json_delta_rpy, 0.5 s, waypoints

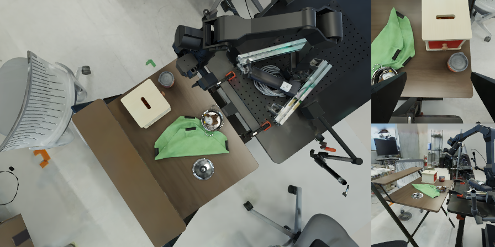R 395 -186 231, 50 5 -86, 5 -100 -2, 86. Camera 505 -14 985, -2 -4 -100, -85 53 0

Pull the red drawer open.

{"arm": {"position": {"x": 32.1, "y": -75.1, "z": -104.2}, "rotation": {"roll": 0.0, "pitch": 8.0, "yaw": 1.3}}}
